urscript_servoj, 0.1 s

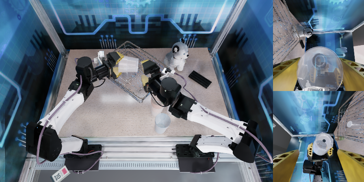R joints 53 66 53 11 21 91, 288 -22 363, 85 53 -4, -3 -2 -100, 92. L joints -19 73 56 12 37 -85, 347 79 346, 56 -83 -9, 1 -10 100, 81. Camera -173 3 961, 51 1 -86, 0 -100 -1
servoj([0.9276, 1.1588, 0.9277, 0.1915, 0.3694, 1.5805]) # right
rq_move(2) # right
servoj([-0.3296, 1.2677, 0.9734, 0.2068, 0.6441, -1.4803]) # left
rq_move(32) # left

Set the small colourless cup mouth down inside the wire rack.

servoj([0.9215, 1.1517, 0.9464, 0.2031, 0.3806, 1.5764]) # right
rq_move(0) # right
servoj([-0.3572, 1.2939, 1.0258, 0.2727, 0.5754, -1.5666]) # left
rq_move(63) # left
